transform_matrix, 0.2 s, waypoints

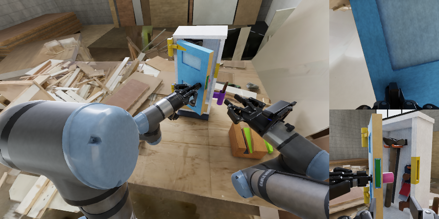R 499 -153 332, 80 60 0, 60 -80 1, 51. L 572 -13 330, 75 -66 0, 65 73 23, 13. Camera 73 6 734, 65 19 -74, 17 -98 -10
right matrix: -0.008 0.603 0.797 0.499 0.003 -0.797 0.603 -0.153 1.000 0.007 0.004 0.332; gripper: 0.051
left matrix: 0.150 0.647 0.748 0.572 0.168 0.729 -0.664 -0.013 -0.974 0.225 0.000 0.330; gripper: 0.013

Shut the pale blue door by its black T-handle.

right matrix: -0.008 0.603 0.797 0.499 0.003 -0.797 0.603 -0.154 1.000 0.007 0.004 0.332; gripper: 0.050
left matrix: -0.111 0.559 0.822 0.589 -0.154 0.807 -0.570 -0.027 -0.982 -0.190 -0.003 0.330; gripper: 0.000
